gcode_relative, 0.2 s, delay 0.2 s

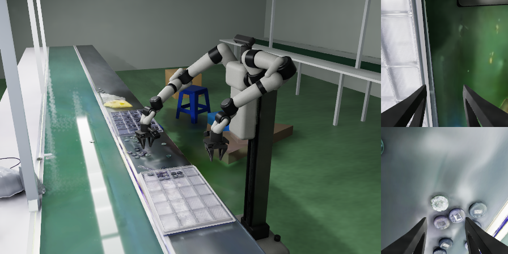R 523 -78 63, -1 0 -100, 94 33 -1, 42. L 301 332 131, 0 0 -100, -100 5 0, 41. Camera 939 1685 828, -33 -88 -34, -93 36 0

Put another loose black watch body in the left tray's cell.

T1 G91 G1 X9.9 Y-27.7 Z-7.7 A0.2 B-0.1 C-0.7 S42.6
T2 G91 G1 X0.0 Y0.0 Z0.0 A0.0 B0.0 C0.0 S42.1
